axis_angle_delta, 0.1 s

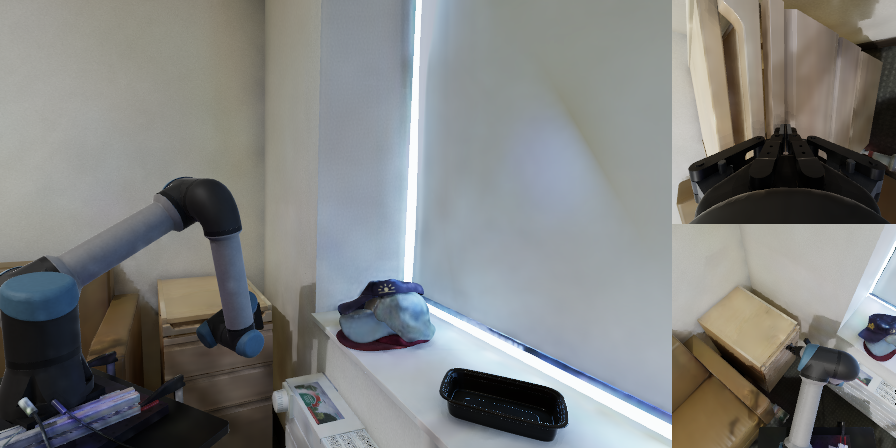R 668 146 -78, 46 61 -64, -38 -52 -76, 1. Camera -382 -807 506, 88 45 -13, 46 -89 2

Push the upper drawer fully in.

position: 0.0 0.2 -0.2; rotation: 0.57 -0.16 0.80 0.3; gripper: 0.0
